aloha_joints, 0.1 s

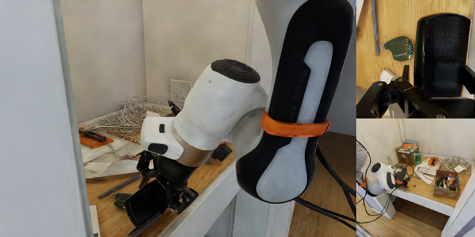R joints 47 28 -39 -149 -25 203 -50, 529 105 70, 50 2 -86, -86 -4 -50, 70. Camera 202 413 413, 60 -72 -33, -77 -64 0
[0.823, 0.483, -0.678, -2.594, -0.443, 3.544, -0.876, 0.80]

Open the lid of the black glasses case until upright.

[0.817, 0.478, -0.674, -2.590, -0.447, 3.539, -0.867, 0.80]
